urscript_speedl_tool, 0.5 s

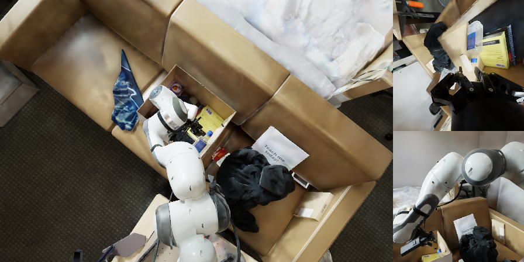R 29 1208 93, 53 76 -37, -32 58 75, 39. Camera 1505, 0 100 7, 100 0 0

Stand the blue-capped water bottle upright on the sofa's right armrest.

speedl(in_tool([0.007, 0.034, 0.034, 0.05, -0.02, 0.03]), a=5)
rq_move(139)
